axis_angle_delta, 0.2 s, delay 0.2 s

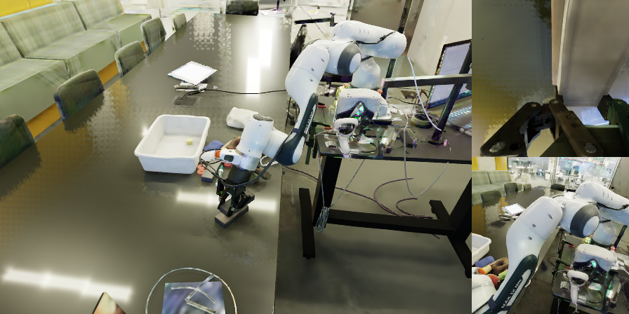R 533 675 63, 31 40 -86, -80 60 -1, 42. Camera 386 1437 833, 12 -81 -58, -99 -14 0

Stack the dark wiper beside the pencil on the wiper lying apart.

position: 1.6 1.0 -1.6; rotation: 0.53 0.03 -0.85 2.1; gripper: 0.2
